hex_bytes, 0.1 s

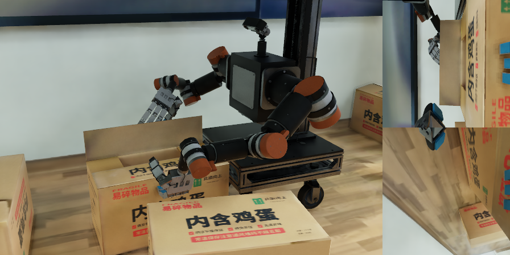R -178 676 1935, -48 84 25, 63 13 77, 141, tips -102 -34 149, -164 -200 127, -135 -219 124, -105 -237 123. L -129 693 1421, -39 -38 84, 35 78 52, 143, tips -104 36 147, -156 203 128, -128 223 125, -93 232 128. Camera 1111, 0 34 94, 100 0 0

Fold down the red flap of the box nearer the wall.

8197F28018008008000008008008008008008008008008008008008007F683585D8098187F900E800800800800800800800800800800800800
